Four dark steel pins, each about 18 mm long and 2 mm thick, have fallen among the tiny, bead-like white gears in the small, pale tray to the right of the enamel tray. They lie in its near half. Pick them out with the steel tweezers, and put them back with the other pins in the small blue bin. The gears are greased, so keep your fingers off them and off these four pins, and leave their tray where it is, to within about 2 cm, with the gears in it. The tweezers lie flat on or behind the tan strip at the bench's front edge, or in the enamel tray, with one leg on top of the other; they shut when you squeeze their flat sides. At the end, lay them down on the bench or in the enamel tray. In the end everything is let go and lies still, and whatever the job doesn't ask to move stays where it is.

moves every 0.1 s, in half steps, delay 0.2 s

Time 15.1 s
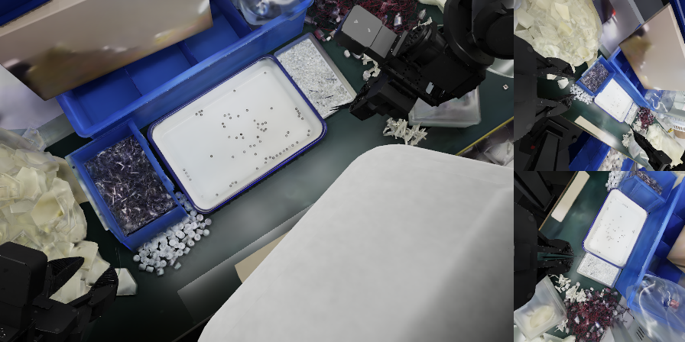C577 R543700323477596514550500587005e618576315 L446671255516585550596500471038e418593149

hold
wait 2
R495506509
R491512516
R489520524
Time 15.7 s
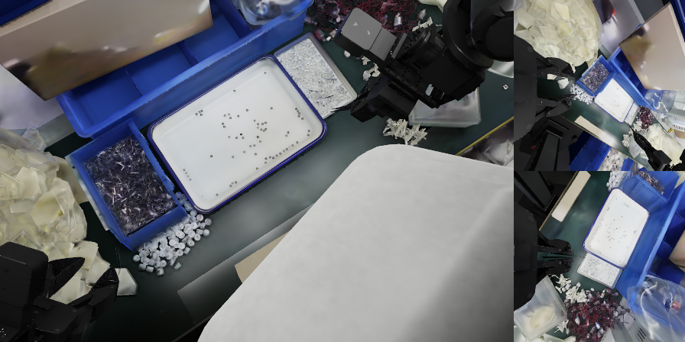C577 R543700324476596514550500587005e616576316 L446671255516585550596500470038e418593149

R487528527
R493526517
R498522503
R502514497
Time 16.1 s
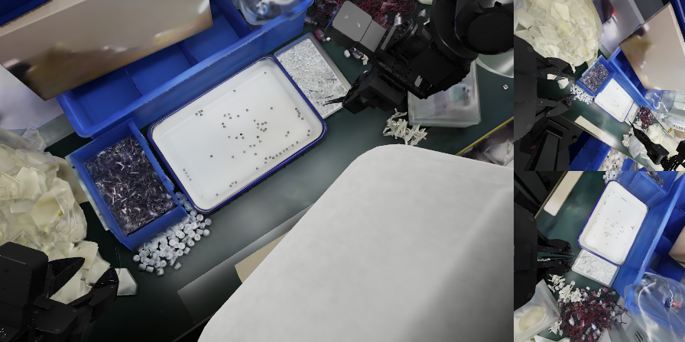C577 R541704328476596514550499587005e612576319 L446671255516585550596500470038e418593149

R501506498
hold
hold
hold
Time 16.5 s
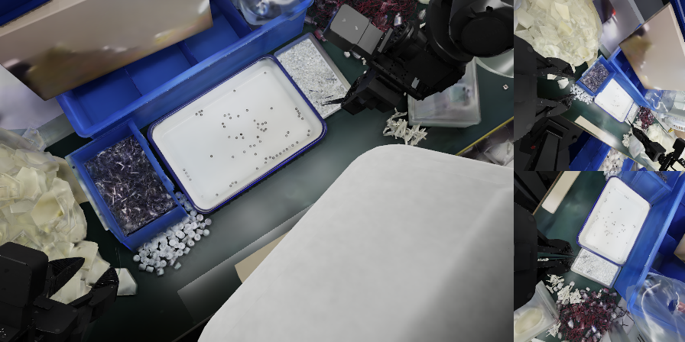C577 R541707329477596514550499587005e610577320 L446671255516585550596500470038e418593149

hold
hold
R498502499
hold
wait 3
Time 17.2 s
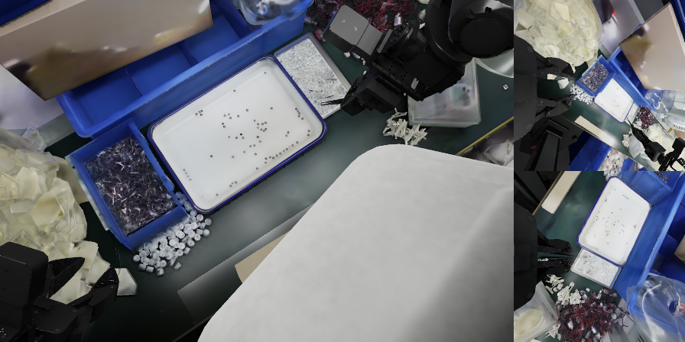C577 R541707328477596514550500587005e610577320 L446671255516585550596500470038e418593149

hold
hold
R500502500500500500495
R500502500500500500495
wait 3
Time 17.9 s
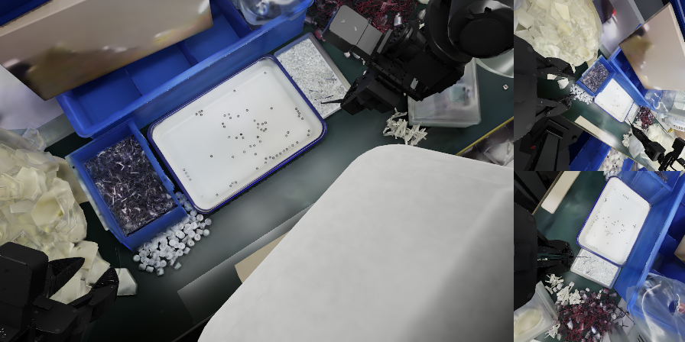C577 R541707328476596514550500587002e610577320 L446671255516585550596500470038e418593149

hold
R499484497
R497470496
R491468491
R492474486
R496486486
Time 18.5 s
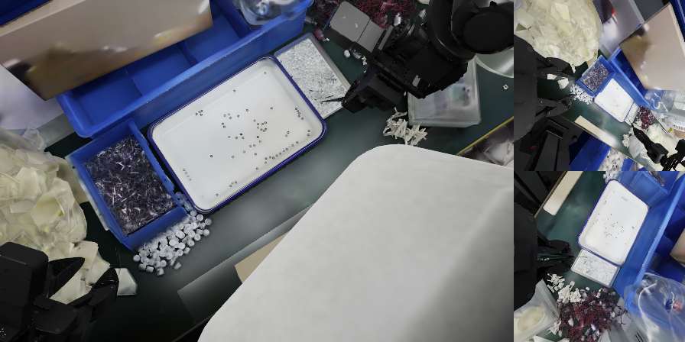C577 R540703328477596514549499587002e611576319 L446671255516585550596500470038e418593149

R499496493
R500500496
hold
hold
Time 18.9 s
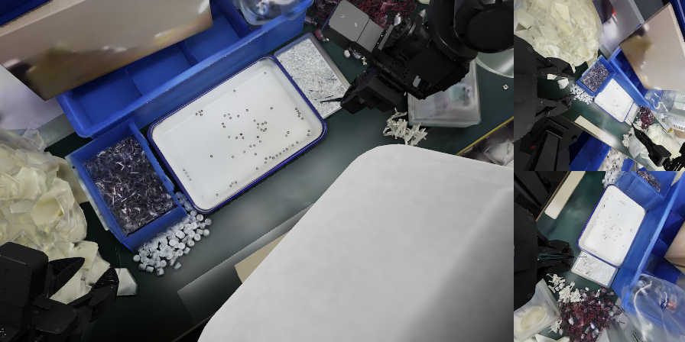C577 R539701326476596514549500587002e612575318 L446671255516585550596500470038e418593149

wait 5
R501490503495500502507
R500480504491498504500
R500478521480498507500
R501480526467496509500
R503482540464496512500
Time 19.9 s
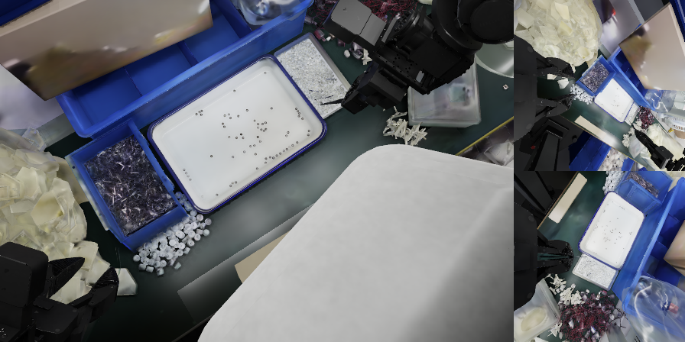C577 R539698325473596503547511588003e613574318 L446671255516585550596500470038e418593149

R501486539461496512500
R504496539459496511500
R504502537457496510500
R506508533456494510500
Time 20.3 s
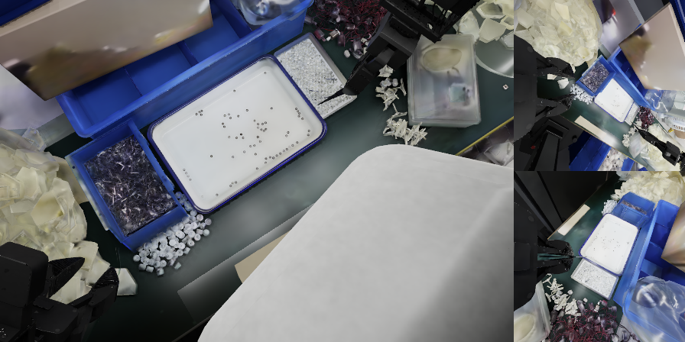C577 R539695330464589472541542581003e606574321 L446671255516585550596500470038e418593149

R506514531453494510500
R505520528455494511500
R506524526457494510500
R505524519464496507500
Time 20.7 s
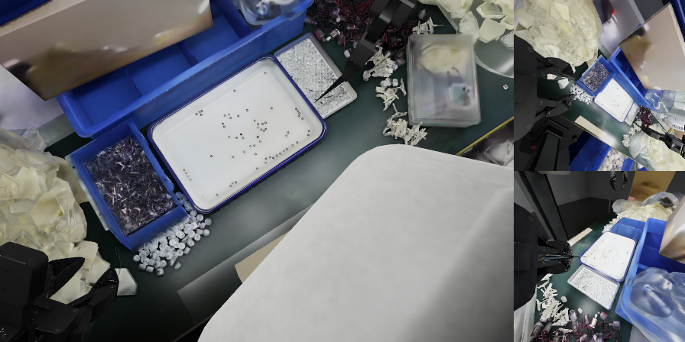C577 R538694334459572444532569565003e591582327 L446671255516585550596500470038e418593149

R504526514472496505500
R504522509483496502500
R506520506491498500500
R504508505
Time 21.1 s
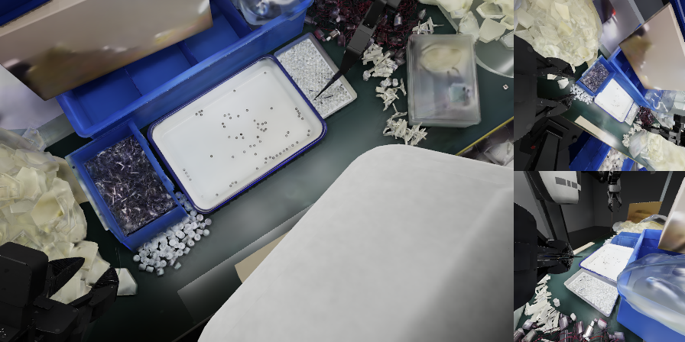C577 R538697337457552426525586545003e574604327 L446671255516585550596500470038e418593149

R503506502
hold
hold
R502498501500500500514
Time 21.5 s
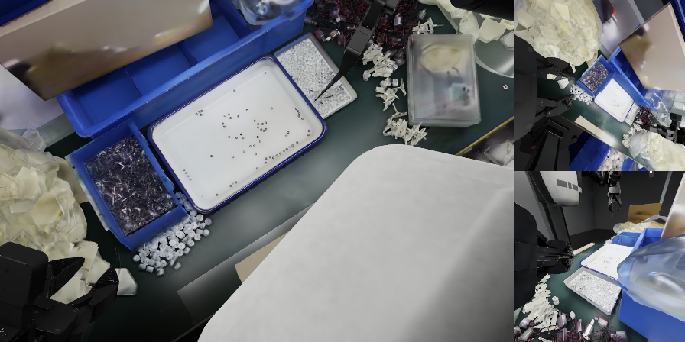C577 R538698338457550425525586544003e571611325 L446671255516585550596500470038e418593149

R502498501500500500505
hold
hold
hold
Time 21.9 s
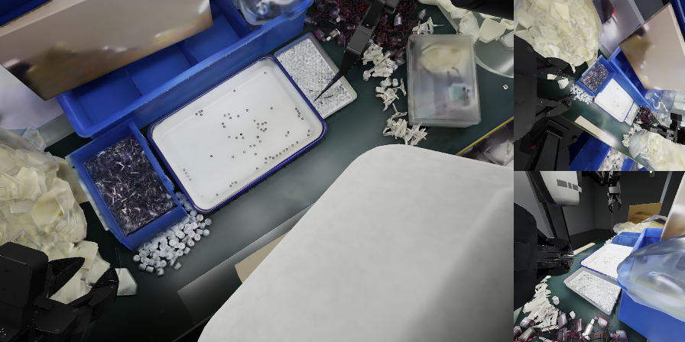C577 R538698338457550425525586544008e571611325 L446671255516585550596500470038e418593149

hold
hold
R501500498505500498500
R504500497511502497500
R503492495522504494500
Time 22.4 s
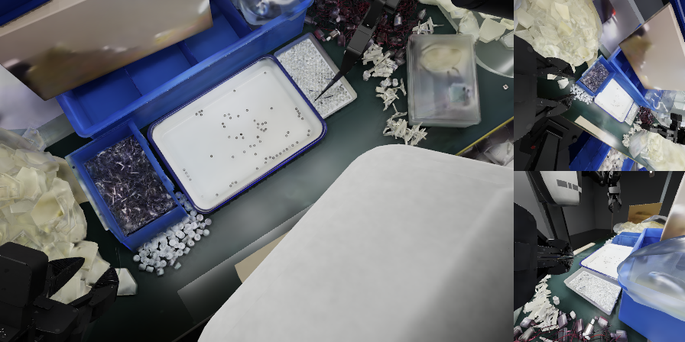C577 R539699338458552426526585545005e574606326 L446671255516585550596500470038e418593149

R500490491532504493500
R496480486533504494500
R498484483533506494500
R499488481536506493500
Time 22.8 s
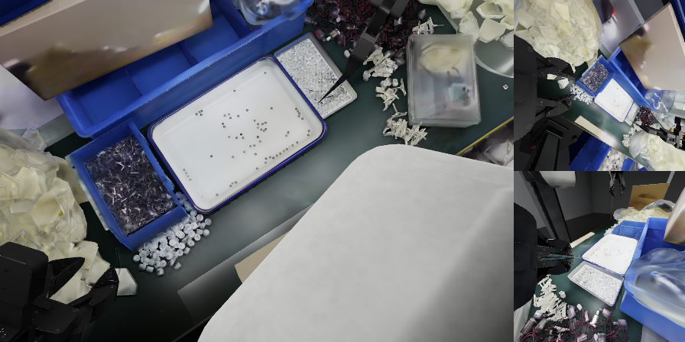C577 R541700337460570441533571562005e585590328 L446671255516585550596500470038e418593149

R500490479534506492500
R498492478533504494500
R500496479534504492500
R499500477534506492500
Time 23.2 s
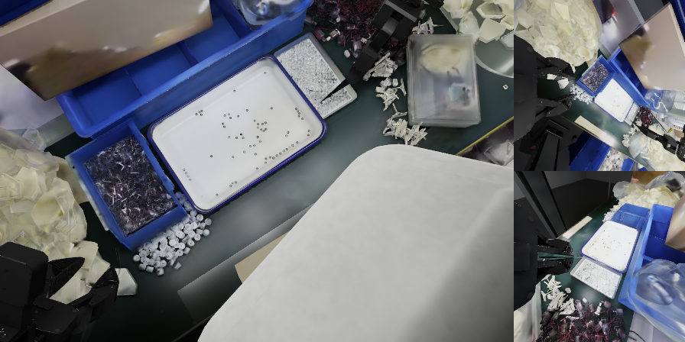C577 R542699335463585461540552576005e599578324 L446671255516585550596500470038e418593149

R499500474534506492500e565506470
R500504472534504492500e557516472
R495504472534504492500
R495506476532504493500
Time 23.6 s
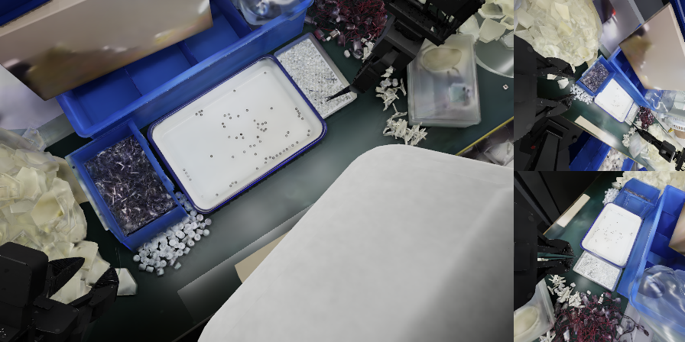C577 R543701332470595488546526585005e612576319 L446671255516585550596500470038e418593149

R501510473527504492500
R503510479517502494500
R502510480509500496500
R501506494
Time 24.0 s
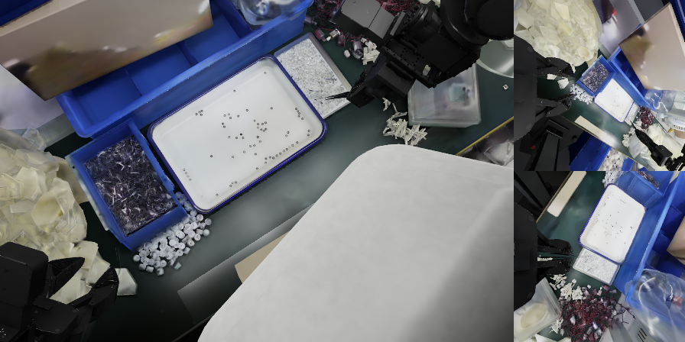C577 R543702328476596512550502587005e617578316 L446671255516585550596500470038e418593149

R502504492
hold
hold
hold
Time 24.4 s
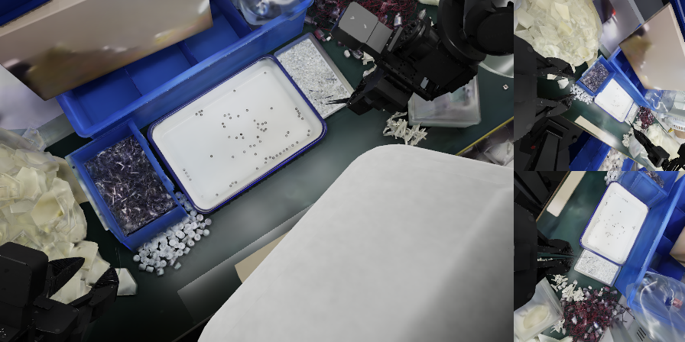C577 R543703327476596514550499587005e616579317 L446671255516585550596500470038e418593149

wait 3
R494506506
R489512512
R488514514
R492514509
R498510503
R499506502
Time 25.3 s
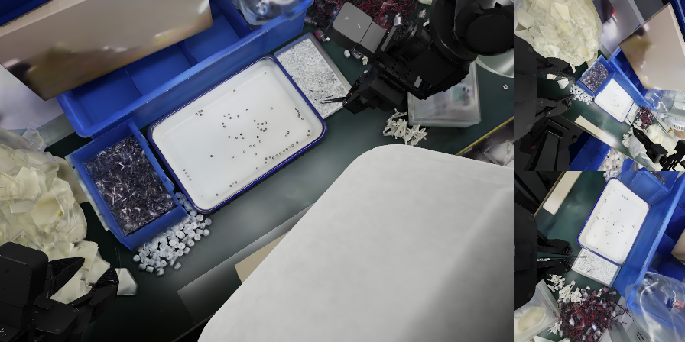C577 R541706329477596514550499587005e614579318 L446671255516585550596500470038e418593149

R498502503
R497500505
R497498505
R498498503
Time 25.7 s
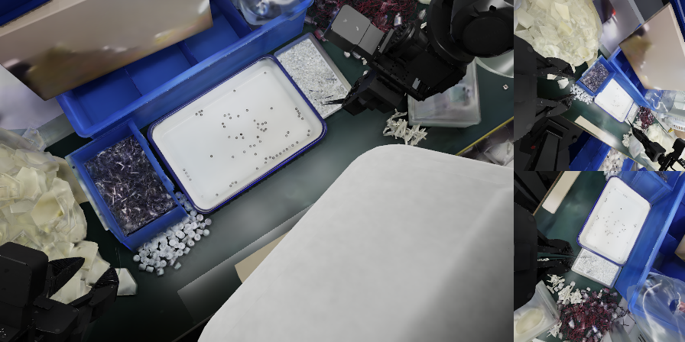C577 R541707328477596514550499587005e613579319 L446671255516585550596500470038e418593149

R498498503
R498498503
hold
hold
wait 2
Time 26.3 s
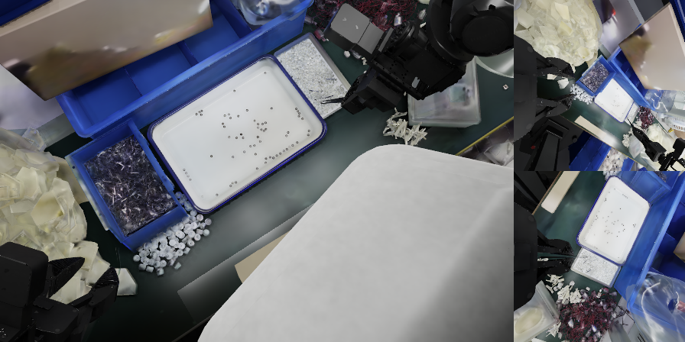C577 R541706329477596514550499587005e612579319 L446671255516585550596500470038e418593149

R498502503
R495502504
R497504501
R499504497
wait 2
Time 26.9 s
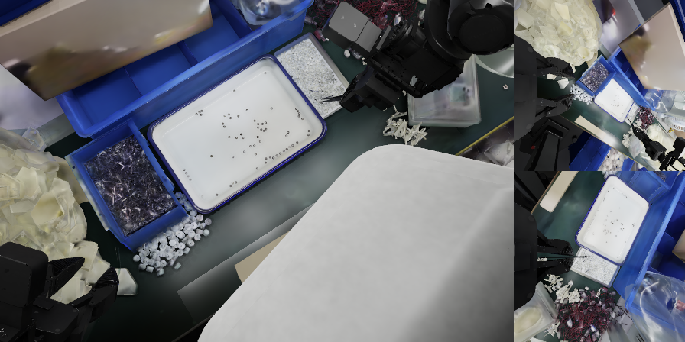C577 R540707330476596514550499587005e612579320 L446671255516585550596500470038e418593149

hold
hold
R500502500
R500504500
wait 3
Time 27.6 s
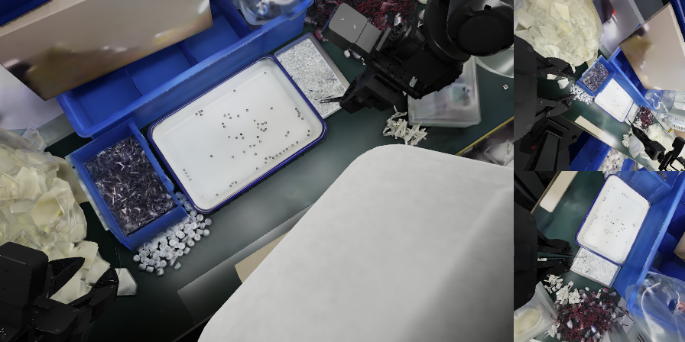C577 R540707329477596514550499587005e611580320 L446671255516585550596500470038e418593149

hold
R499500502500500500495
R499500502500500500495
hold
hold
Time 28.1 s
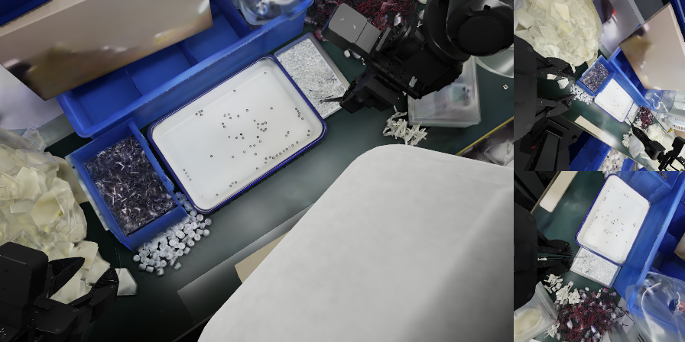C577 R540707330477596514550499587004e611579320 L446671255516585550596500470038e418593149

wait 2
R501484498
R500470500
R483442490494506506498
R468422480489512512498
R435434466483522522498
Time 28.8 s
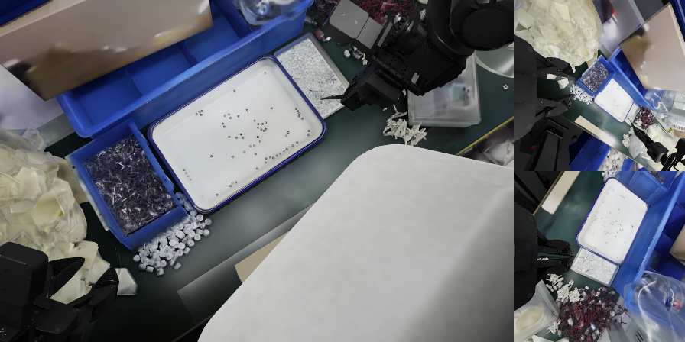C577 R540703329476596513551501586003e613578319 L446671255516585550596500470038e418593149

R409454454478530531498
R405472437472532533498
R407480429468532532498
R406486427469530531498
